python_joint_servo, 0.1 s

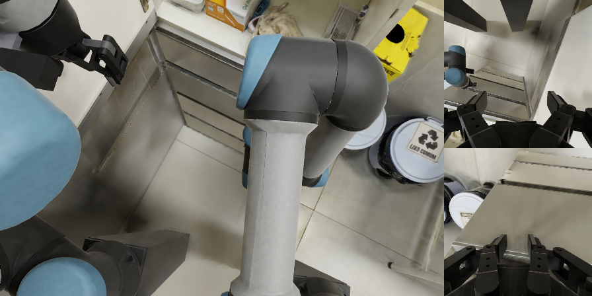R joints -175 -17 119 -217 -105 193, 508 -117 -251, 43 -23 -87, 23 96 -14, 31. L joints -204 -117 113 -86 -90 157, 327 229 341, 0 0 -100, 2 100 0, 79. Camera 151 2 758, 23 4 -97, 17 -99 0
right.servo_j([-3.048, -0.302, 2.082, -3.794, -1.838, 3.372])
right.gripper.move(0.031)
left.servo_j([-3.565, -2.043, 1.969, -1.499, -1.569, 2.732])
left.gripper.move(0.079)

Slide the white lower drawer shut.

right.servo_j([-3.036, -0.333, 2.123, -3.811, -1.846, 3.384])
left.gripper.move(0.080)
